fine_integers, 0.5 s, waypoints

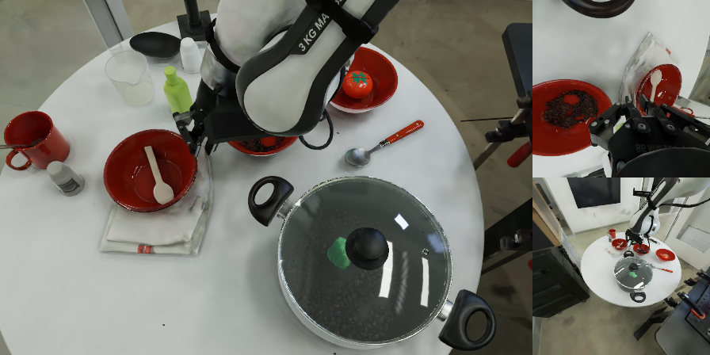R 727 -52 77, 36 18 -92, 82 41 40, 24. Camera 580 302 667, 5 -46 -89, -100 -7 -2
72714,-5176,7652,15168,24519,5129,2394

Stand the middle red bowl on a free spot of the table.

74066,-5332,7133,15101,24387,5438,2385
